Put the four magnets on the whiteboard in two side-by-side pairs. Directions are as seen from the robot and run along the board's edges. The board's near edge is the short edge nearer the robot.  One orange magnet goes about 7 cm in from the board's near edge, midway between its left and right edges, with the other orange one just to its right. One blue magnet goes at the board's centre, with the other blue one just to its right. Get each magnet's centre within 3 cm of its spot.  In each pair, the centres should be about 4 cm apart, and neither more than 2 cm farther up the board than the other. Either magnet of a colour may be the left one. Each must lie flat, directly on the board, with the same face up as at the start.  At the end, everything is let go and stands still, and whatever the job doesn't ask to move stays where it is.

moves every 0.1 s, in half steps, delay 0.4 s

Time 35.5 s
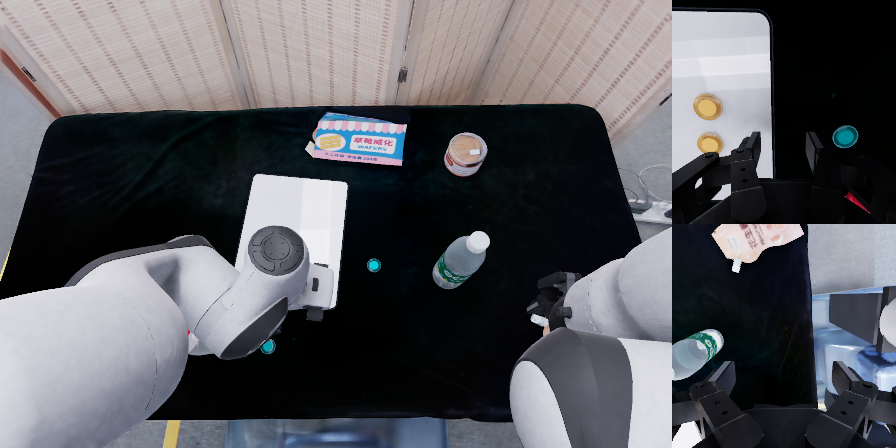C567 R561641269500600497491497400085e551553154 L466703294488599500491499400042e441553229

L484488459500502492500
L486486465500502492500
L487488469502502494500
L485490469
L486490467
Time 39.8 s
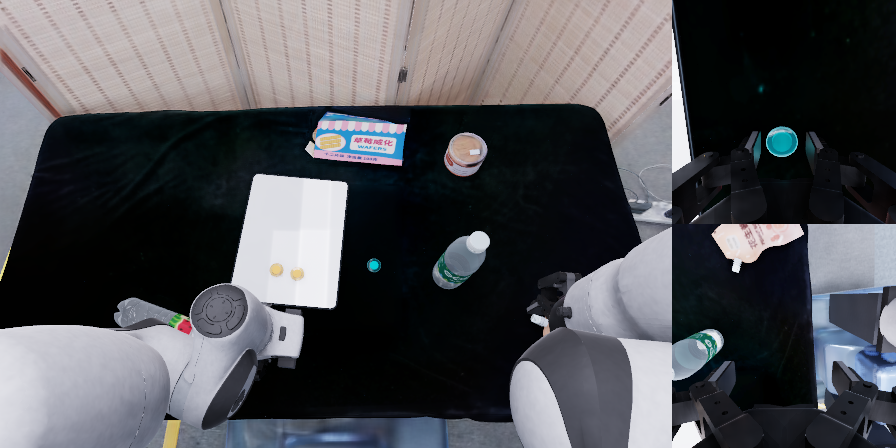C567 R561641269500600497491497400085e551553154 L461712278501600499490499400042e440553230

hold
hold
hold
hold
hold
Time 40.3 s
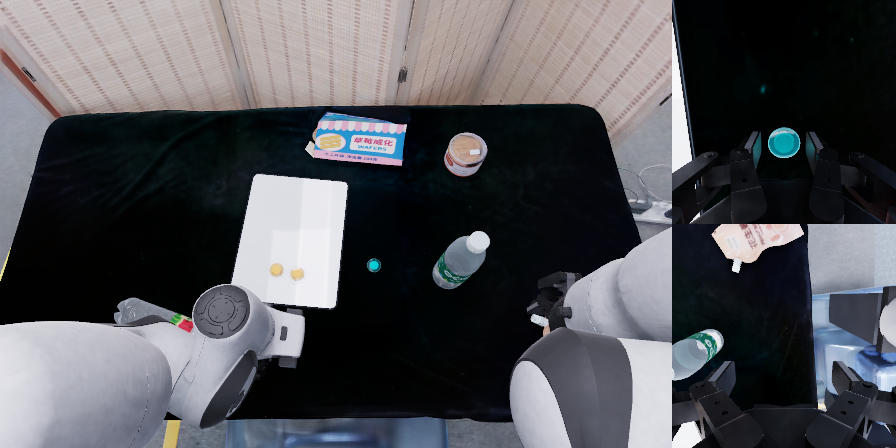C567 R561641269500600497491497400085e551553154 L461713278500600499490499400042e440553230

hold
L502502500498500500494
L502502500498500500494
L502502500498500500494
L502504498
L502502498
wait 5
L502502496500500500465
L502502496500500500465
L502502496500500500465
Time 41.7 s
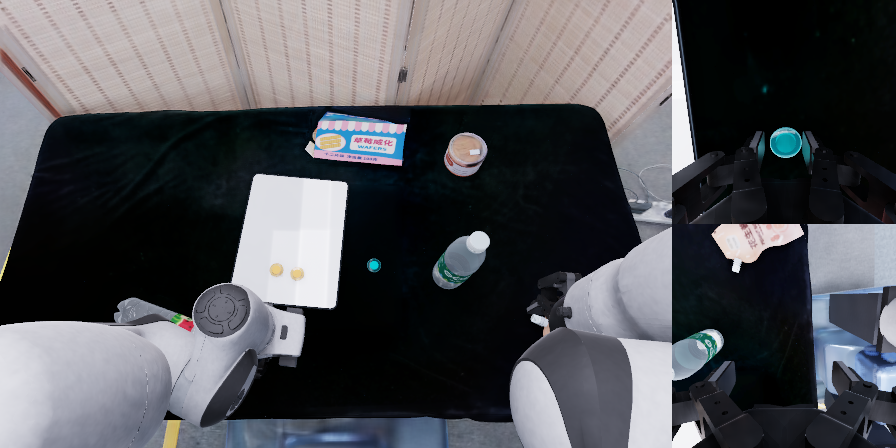C567 R561641269500600497491497400085e551553154 L461712278500600499490499400035e440553230

L498498492500500500474
L498498492500500500473
L498498492500500500473
L498498492
L498498492
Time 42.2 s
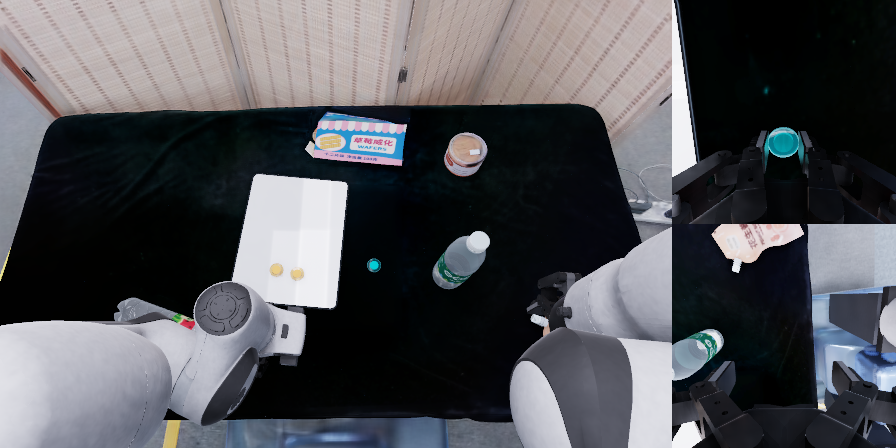C567 R561641269500600497491497400085e551553154 L461712279500600499490499400027e440553230

L498498492
L498498492
L498488492
L498476492
L498462494
L496446494
L494438498
L490432504
L486442505
L484454503
L484464501
L486472501
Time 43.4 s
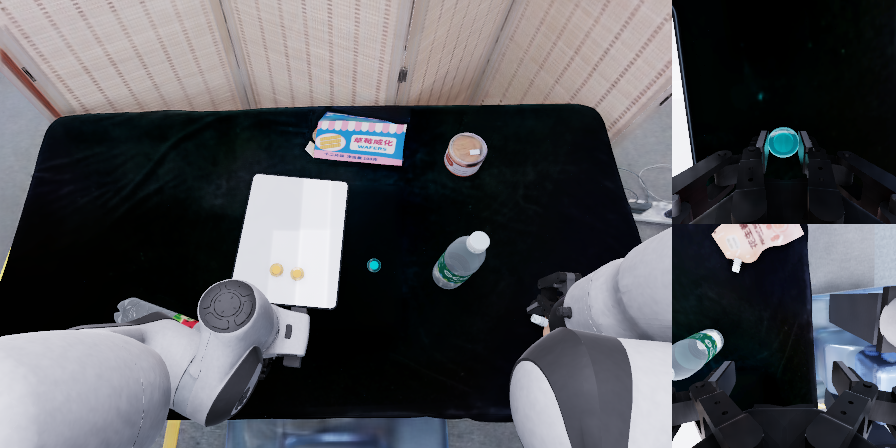C567 R561641269500600497491497400085e551553154 L463709277500600497491497400027e440552227

L486474501
L488476503
L492478504
L496484502
L500492502
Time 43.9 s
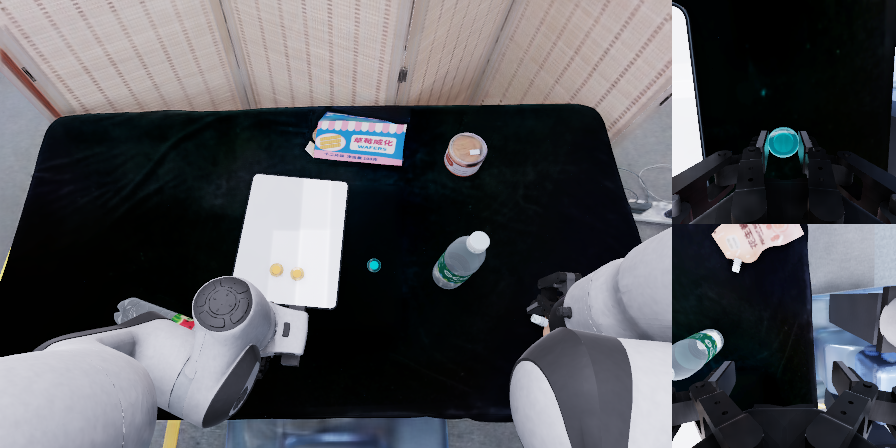C567 R561641269500600497491497400085e551553154 L462706277500600497491497400027e438550222

hold
L504504500
L504506500
L504506500
L502506500
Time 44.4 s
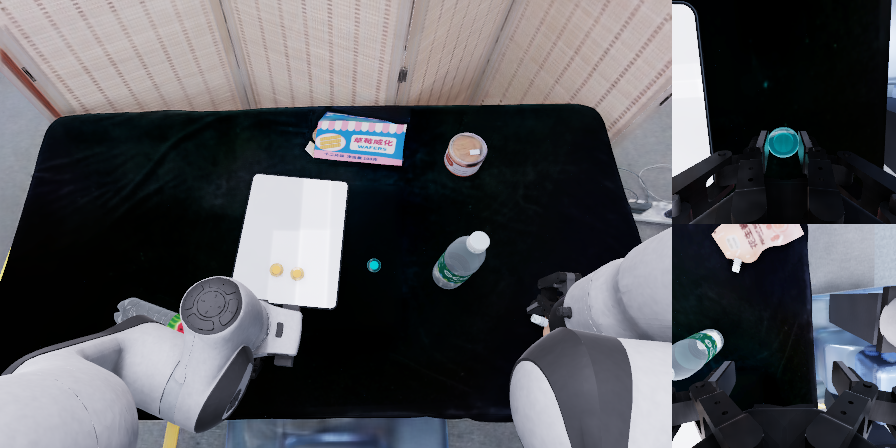C567 R561641269500600497491497400085e551553154 L461702278500600500490500400027e437548218

L502506502
L502506502
L502506502
L502506502
L503502514
L507496526
L510488553
L512482577
L514482595
L513486605
L511496609
L509502609
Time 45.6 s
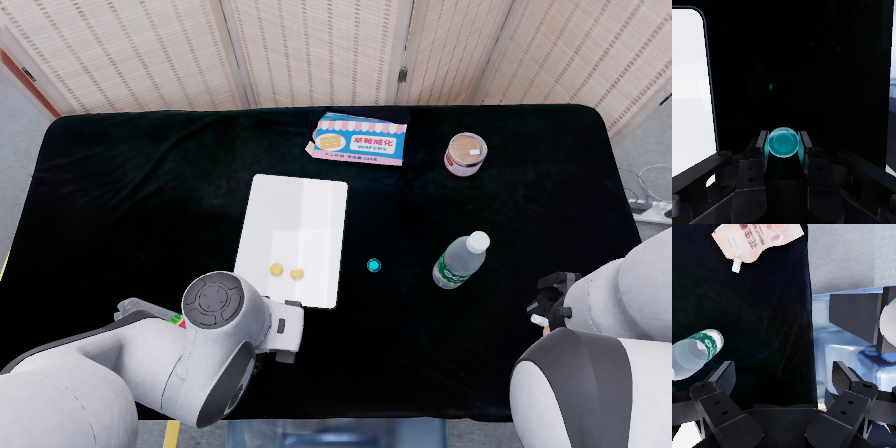C567 R561641269500600497491497400085e551553154 L462700281500600500490500400027e437549218

L509508611
L507510610
L507512612
L507514612
L505516612
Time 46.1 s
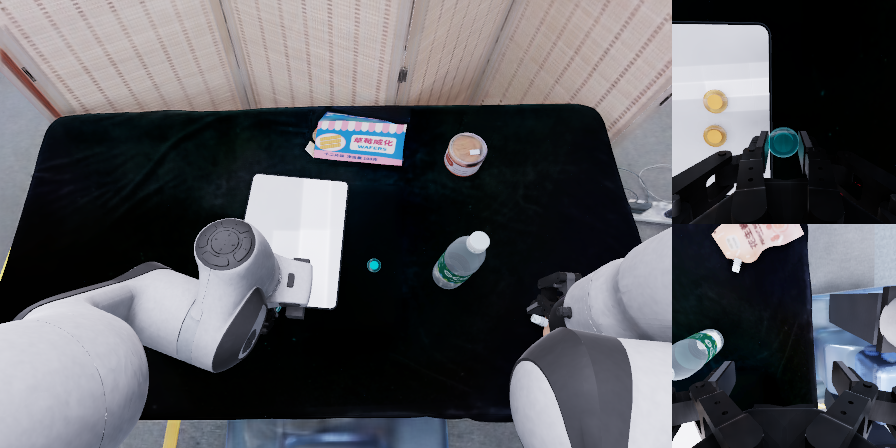C567 R561641269500600497491497400085e551553154 L466697298501600500491500400027e438551225

L505518614
L503524614
L503528610500504506490
L498524586500504506490
L496530576500504506490
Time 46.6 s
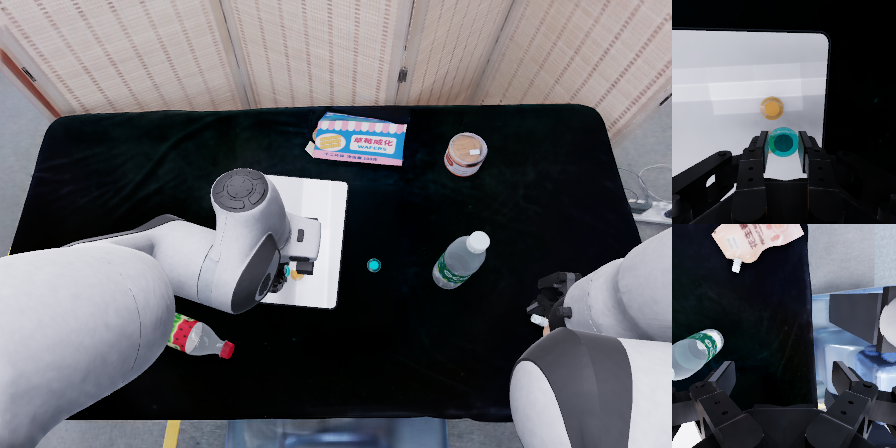C567 R561641269500600497491497400085e551553154 L468698314502600499492499400027e440556235

L493530568502504506490
L491528562502504506490
L489528554502504506490
L488526545502504506490
L488524537502504506490
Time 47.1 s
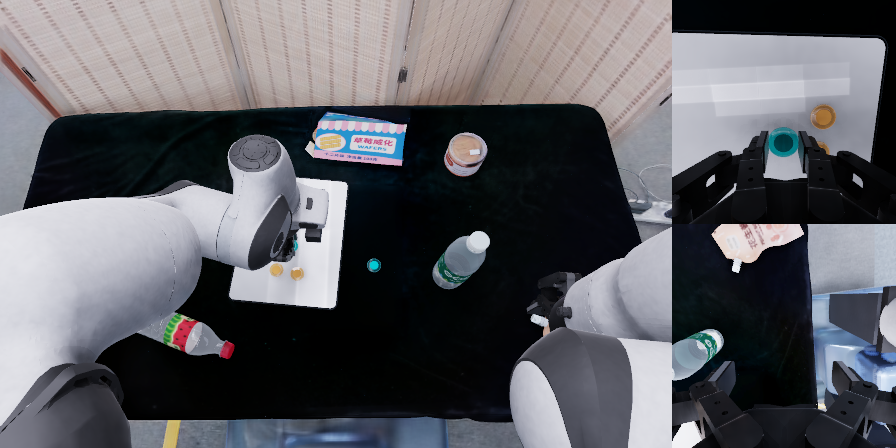C567 R561641269500600497491497400085e551553154 L471702329503600498492498400027e442563246

L487516531504502506490
L485514525504502506490
L485514523504504506490
L485510523504504506490
L487510523506504506490
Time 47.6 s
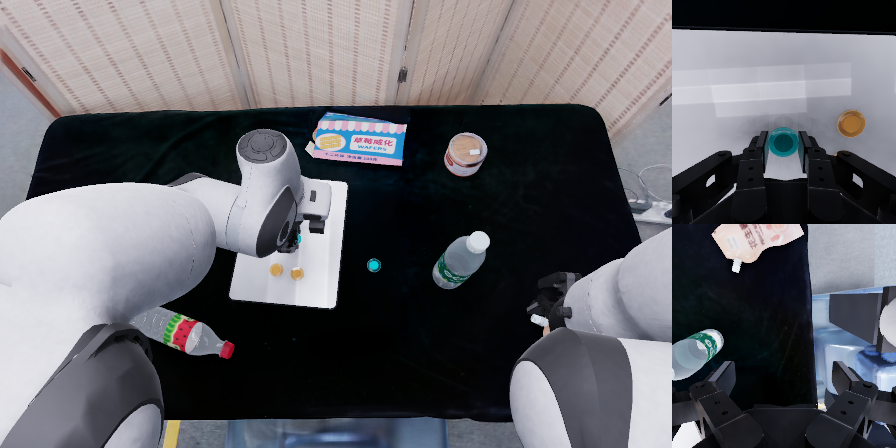C567 R561641269500600497491497400085e551553154 L472707333503600497491497400027e443568251

L487510523506502504490
L487508523506502504490
L487508523506502504490
L487506523506502504490
L487504525506502504490
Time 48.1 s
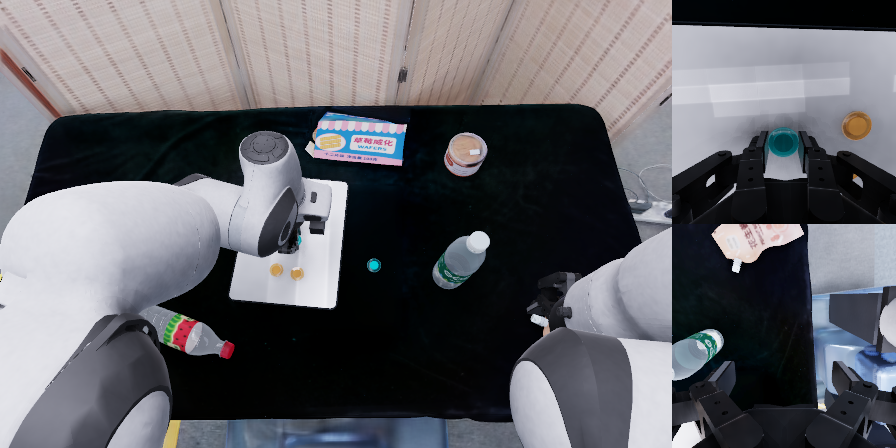C567 R561641269500600497491497400085e551553154 L472709333502600496491496400027e443569253

L487502525506502504490
L487500525506502504490
L487502525506502504490
L487502523506502504490
L489502522506502504514
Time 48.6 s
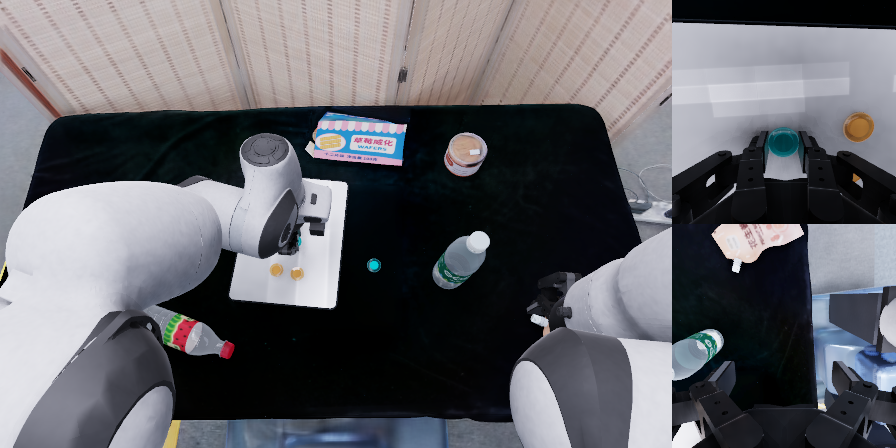C567 R561641269500600497491497400085e551553154 L472711333502600496491496400027e443570254

L493502514504500504514
L498500506502500502514
L500500502500498502510
hold
hold
hold
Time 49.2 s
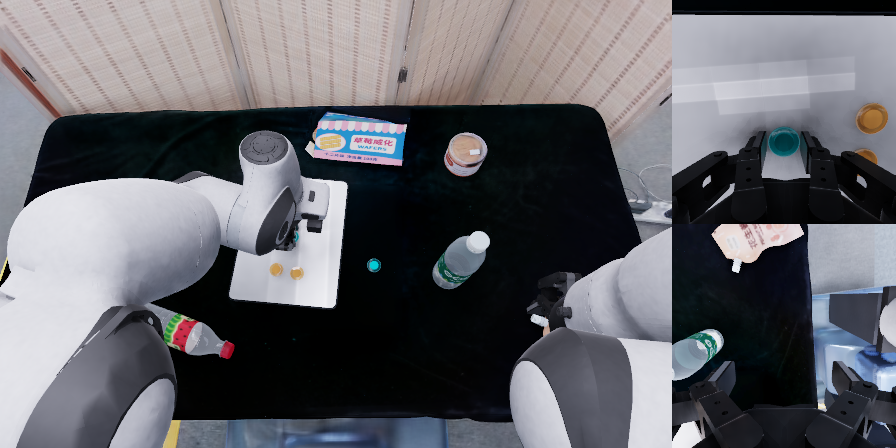C567 R561641269500600497491497400085e551553154 L470711336500600499489499401041e443571255

L502498496
L502498496
L502498496
L502498496
hold
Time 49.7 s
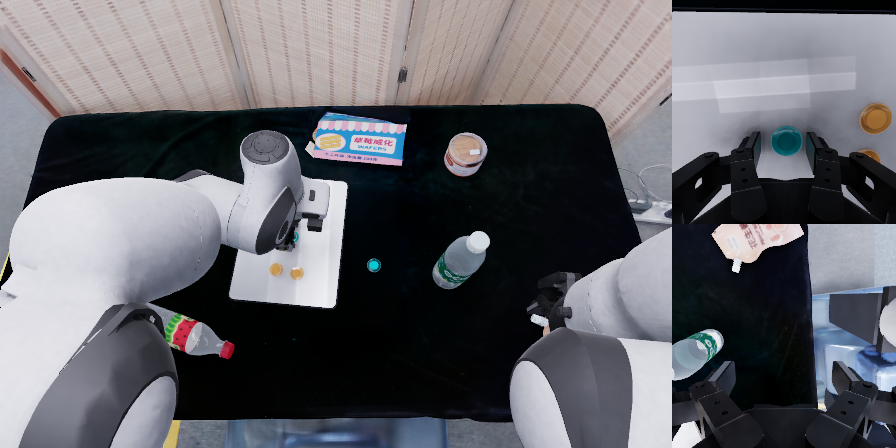C567 R561641269500600497491497400085e551553154 L470711337500600499490499400042e443571255

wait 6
L500484500
L500472500
L520456493
L539442484
L561440475
L578444466
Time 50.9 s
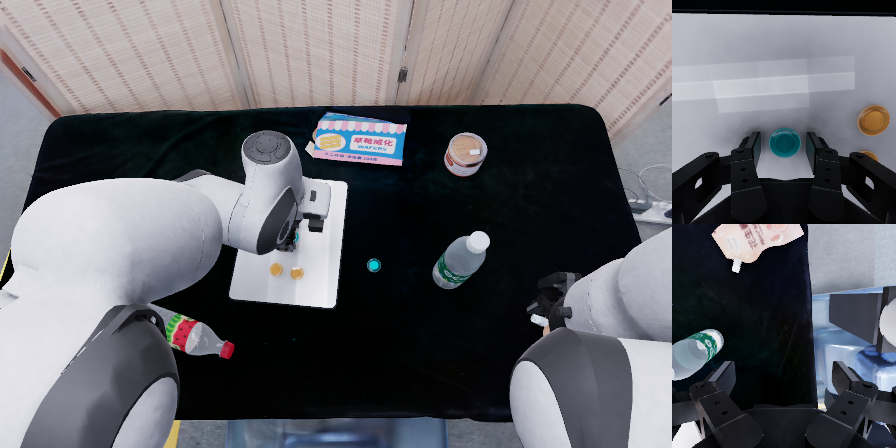C567 R561641269500600497491497400085e551553154 L470711336500600498490498400042e444570254

L584458460
L586470458
L582480458
L580486458
L580490460
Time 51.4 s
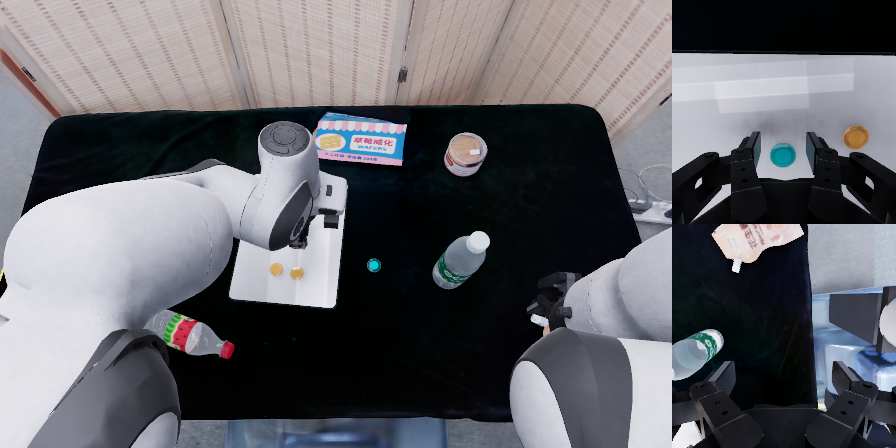C567 R561641269500600497491497400085e551553154 L479703335499600498491498400042e446568251

L582490462
L580492468
L571496471
L559500479
L547506484
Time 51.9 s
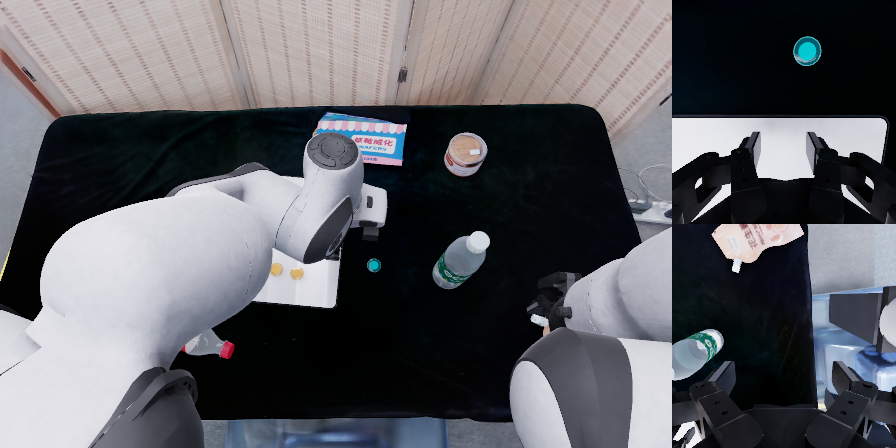C567 R561641269500600497491497400085e551553154 L497701327499600498491498400042e452567247

L539510490
L532512494
L530514495
L526516497
L526516497
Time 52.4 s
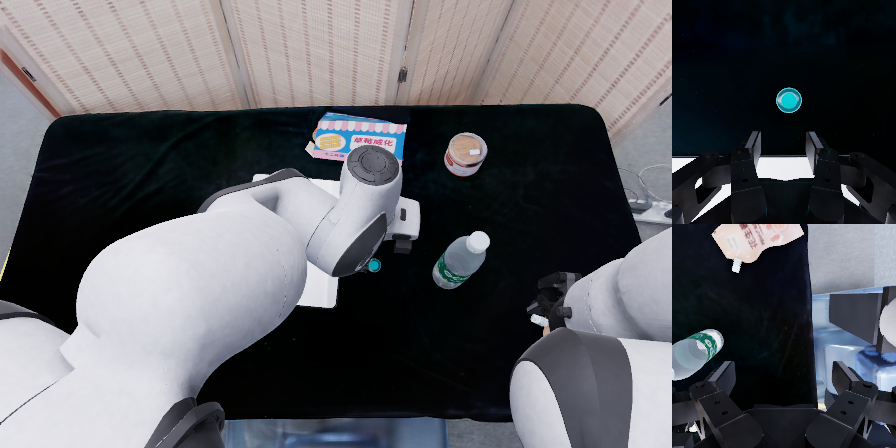C567 R561641269500600497491497400085e551553154 L508700322499600499490499400042e456567246

L524516497
L526516497
L524516497
L518514499
L514512501
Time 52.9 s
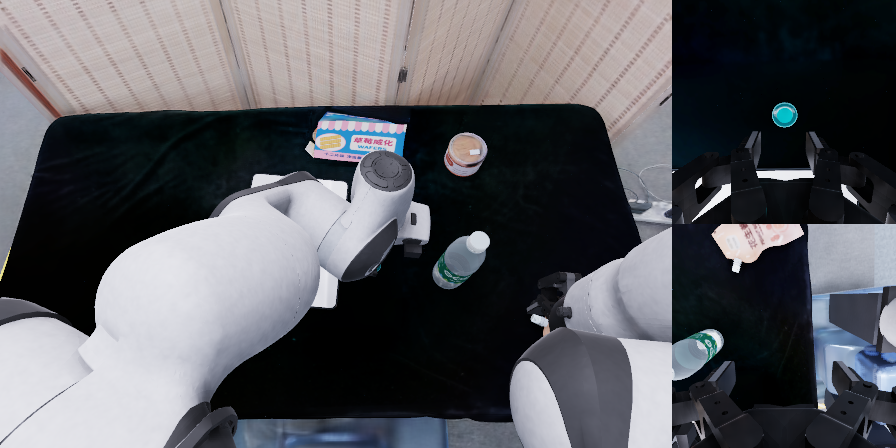C567 R561641269500600497491497400085e551553154 L511701321499600499491499400042e457568246

L510510502
L510508504
L510508504
L508508504
L506506502
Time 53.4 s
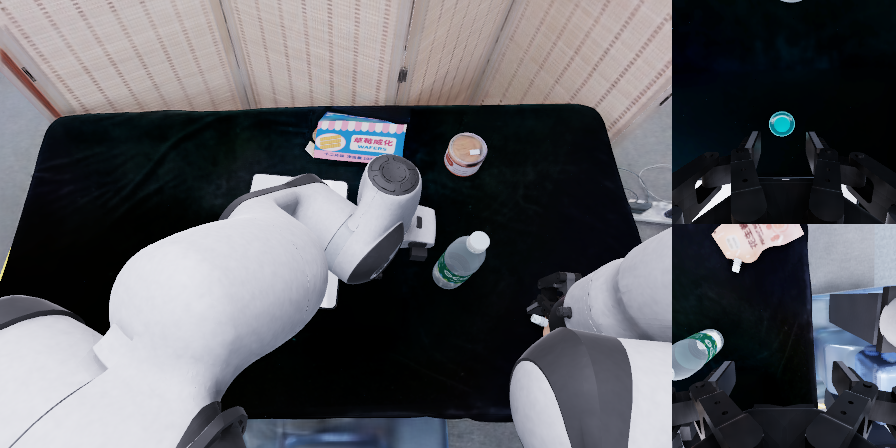C567 R561641269500600497491497400085e551553154 L513702320499600498490498400042e459569246

L504504502
hold
hold
hold
hold
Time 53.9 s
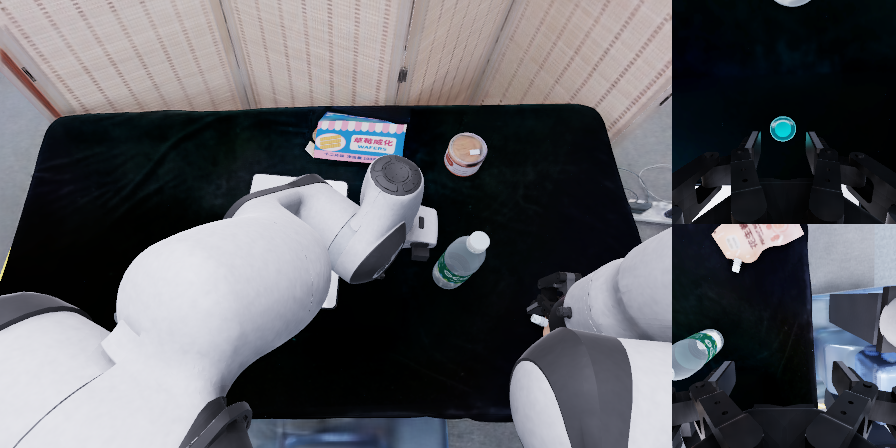C567 R561641269500600497491497400085e551553154 L515703320499600498490498400042e459570247

hold
hold
hold
hold
hold
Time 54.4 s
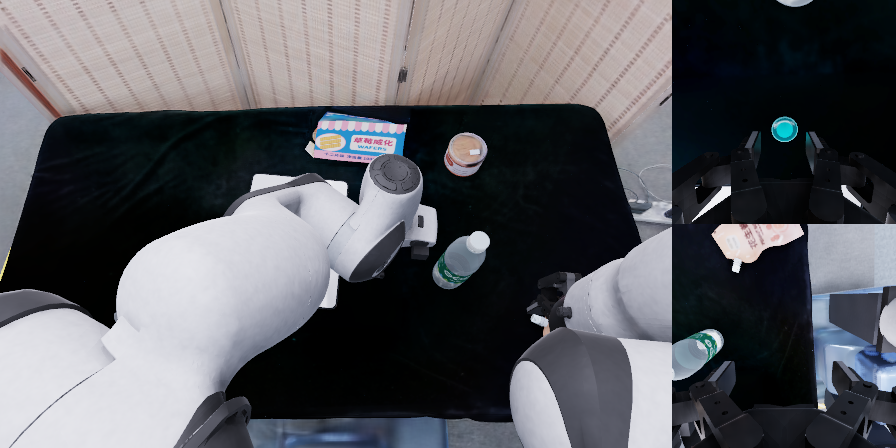C567 R561641269500600497491497400085e551553154 L515704321500600498490498400042e459570248

hold
L498510498
L498520496
L498532496
L496542496
L496544496
L496540498
L496530500
L498520502
L498512504
L498508504
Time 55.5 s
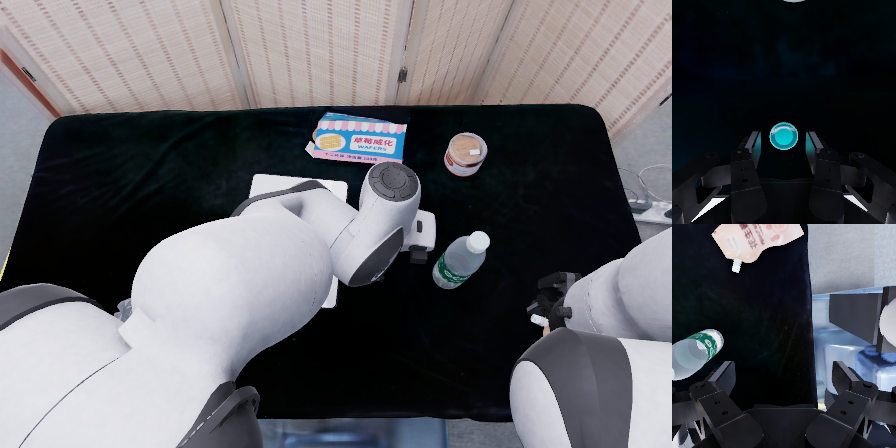C567 R561641269500600497491497400085e551553154 L515709320500600498490498401042e460572249

L498506504
L498506504
L498506504
L498508504
L498506504
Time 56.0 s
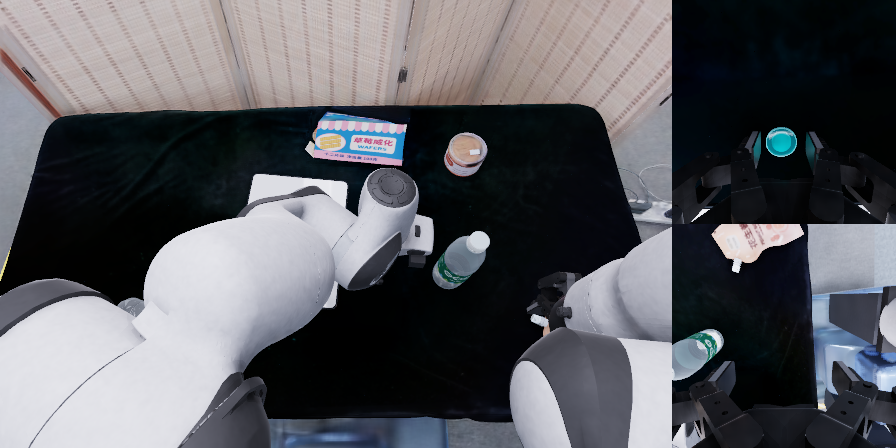C567 R561641269500600497491497400085e551553154 L515711320500600498490498401042e460574250

L498506504
L500504504
hold
L504500502502500500494
L504500502502500500494
L502500500502500500460
L500500498500500500464
L500502498500500500466
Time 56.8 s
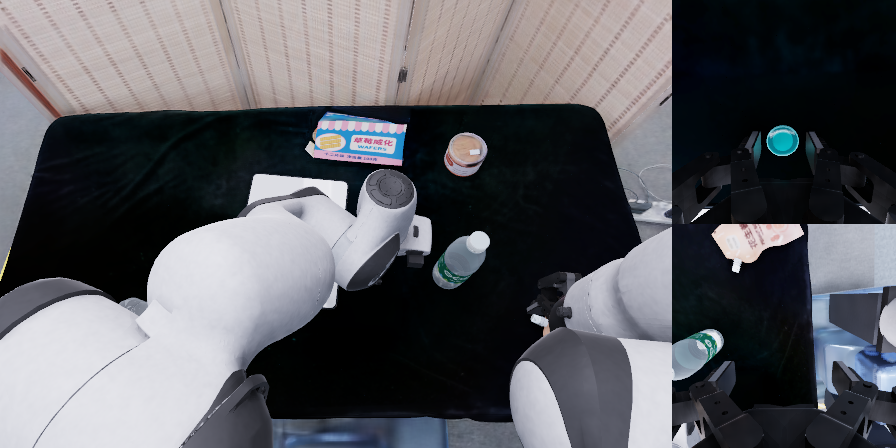C567 R561641269500600497491497400085e551553154 L514712320500600498490498400041e461574251

L498502494498500500473
L498502496498500500473
L498502494498500500473
L498502496
L498502496
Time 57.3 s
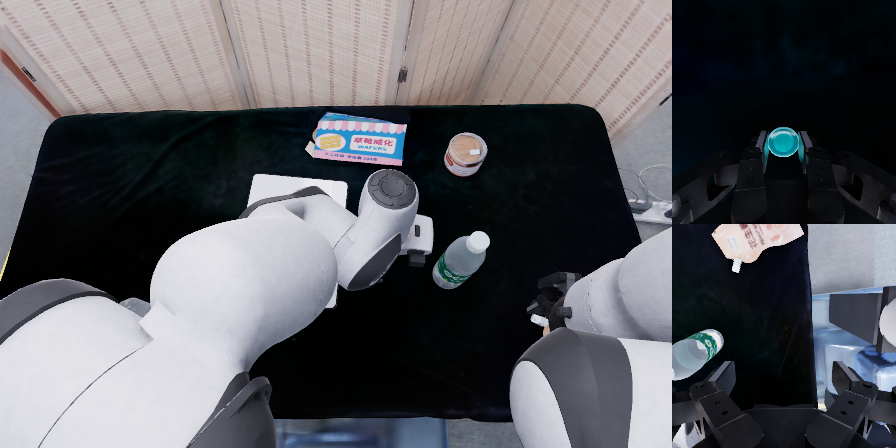C567 R561641269500600497491497400085e551553154 L515712321500600500490500400027e461574250

L498502496
L498502496
L498492496
L498480496
L498466496
L498450496
L498442496
L500434498
L498442498
L498454498
L496464496
L496472494
L496474494
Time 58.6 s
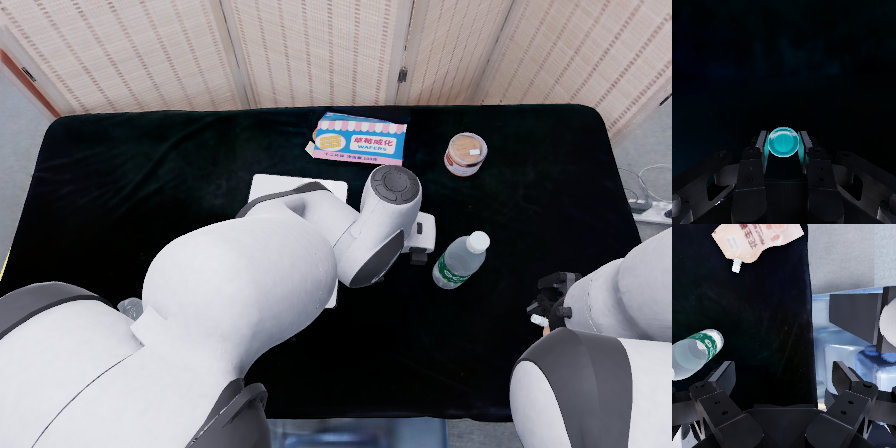C567 R561641269500600497491497400085e551553154 L515709321499600499490499400027e461573249

L496474494
L496474494
L496478494
L496486492
L498496492
L498504494
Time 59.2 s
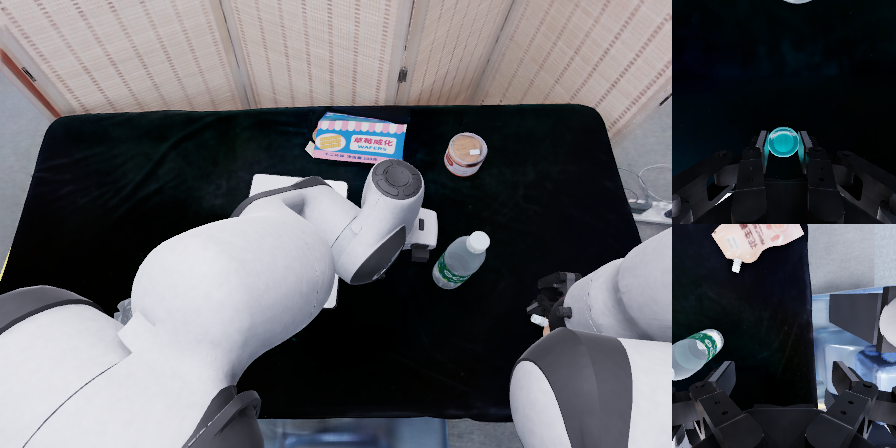C567 R561641269500600497491497400085e551553154 L515706321499600499490499400027e460571248

L500506498
L502506502
L504504506
L504504506
L504504508
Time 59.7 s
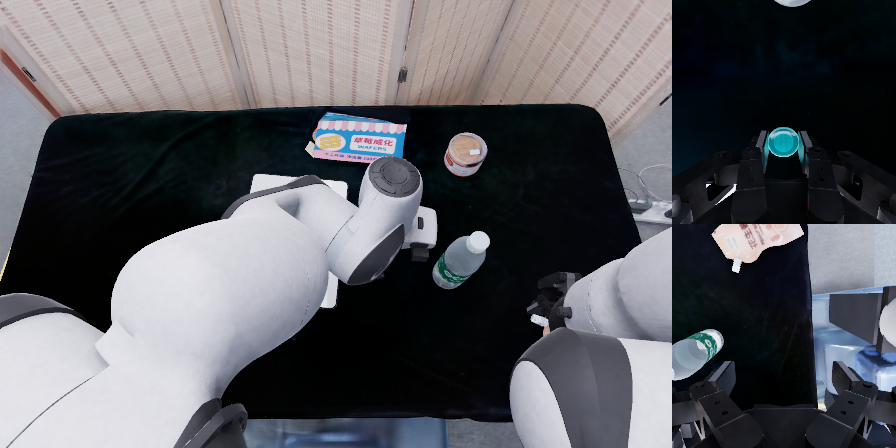C567 R561641269500600497491497400085e551553154 L514703320500600499491499400027e458569247

L504504508
L504504508
L504504506
L504504506
L504504504
L502504504
L492500510
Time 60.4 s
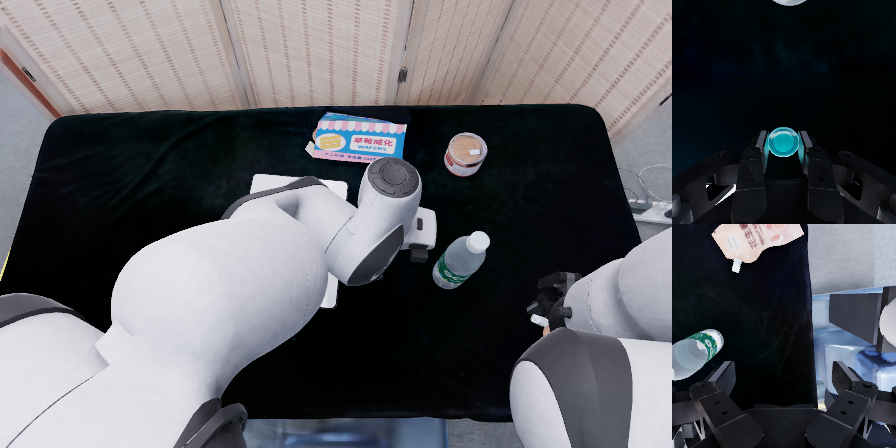C567 R561641269500600497491497400085e551553154 L514703320500600499490499400027e458569247

L479496513
L457492522
L437488529
L420486532
L412484534
L411486530
L411486524
L413490520
